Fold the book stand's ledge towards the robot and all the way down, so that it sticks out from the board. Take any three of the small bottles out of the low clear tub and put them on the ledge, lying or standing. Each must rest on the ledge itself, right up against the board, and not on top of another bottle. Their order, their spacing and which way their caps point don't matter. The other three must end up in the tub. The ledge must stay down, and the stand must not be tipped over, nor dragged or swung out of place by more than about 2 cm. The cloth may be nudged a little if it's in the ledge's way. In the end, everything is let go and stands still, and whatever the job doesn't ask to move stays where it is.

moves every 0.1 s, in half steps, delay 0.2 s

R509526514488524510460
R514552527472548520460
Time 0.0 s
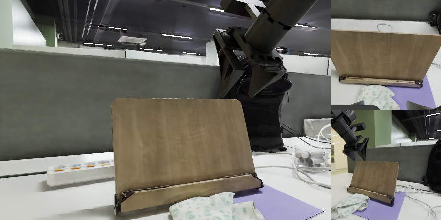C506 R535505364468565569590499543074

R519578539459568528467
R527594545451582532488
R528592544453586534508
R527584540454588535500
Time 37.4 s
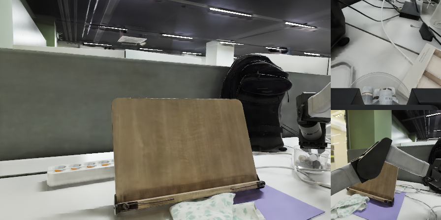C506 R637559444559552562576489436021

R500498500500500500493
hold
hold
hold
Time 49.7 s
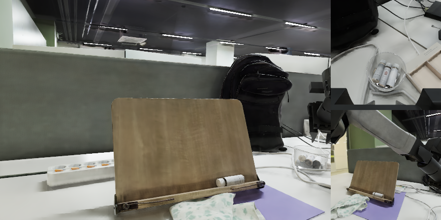C506 R626542427530557576593501463029

R520514572517518515495
R516508567516516513505
R513512564516516513500
R512516565514516514500
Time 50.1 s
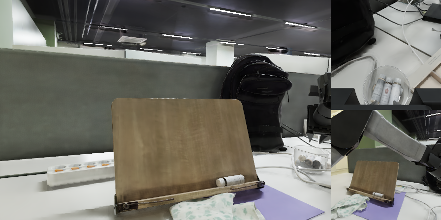C506 R631545439533552579590508457027

R510518566513516516500
R505524560511514517500
R499532542505512516500
R495538532503510516500
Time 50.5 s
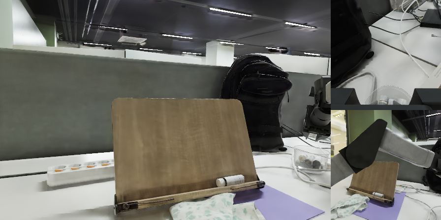C506 R635545450537546581586516451026

R491548518496508514500
R487554506492506512500
R483546498492504509500
R482542497492502509500
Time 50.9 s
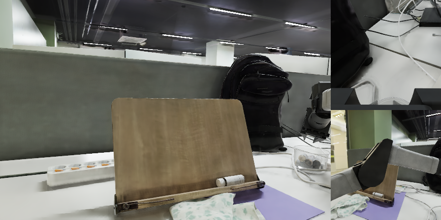C506 R637549455539545580583520448026

R482536500494500508500
R482538500495500507500
R482534500495500507500
R480534498494500505500
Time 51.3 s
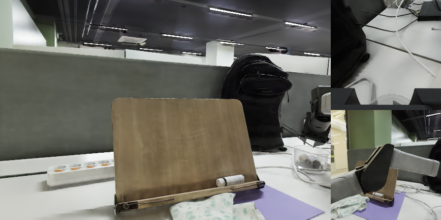C506 R637553454539548578582520446026

R480538498494498505500
R480544498492498506500
R480548498492498506500
R480544498492498506500
R480532498494498505500
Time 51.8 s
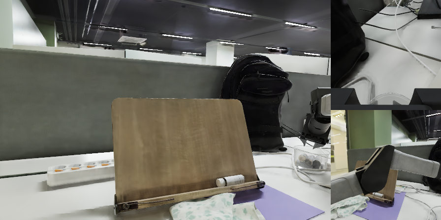C506 R637555454539549578582520446026

R480518501
R481510502
R483510504
R483510504
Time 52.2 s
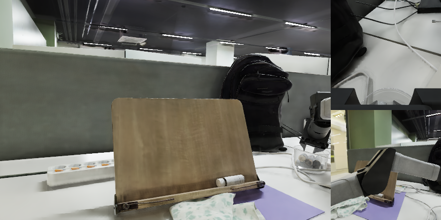C506 R637558453539551577581520445026

R483510504
R486508501
R490508500
R497506500
R502506499
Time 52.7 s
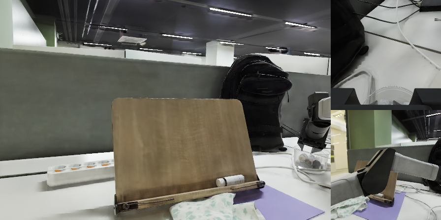C506 R634558454538551577582520446026

R503506497
R503504497
hold
hold
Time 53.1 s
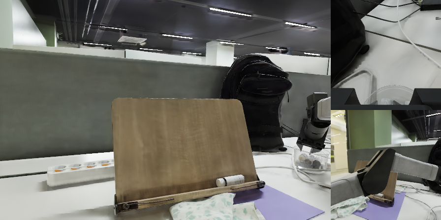C506 R634559454538552577582521446026

R497508500
R494514499
R494518499498500501500
R496522498
R493524498494500502500
R492528496494500502500
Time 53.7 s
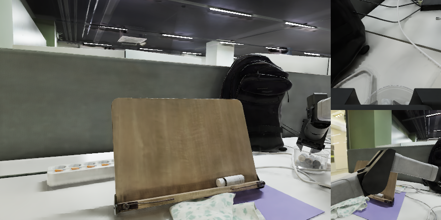C506 R634559454538551577582521446026

R490530498494500502500
R492530494493500504500
R492528494493500504500
R494526492494500502500
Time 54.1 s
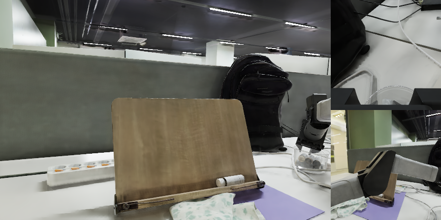C506 R634560455538551577582521446026

R494526492493500501500
R494526492493500501500
R494526492493500501500
R494524492493500501500
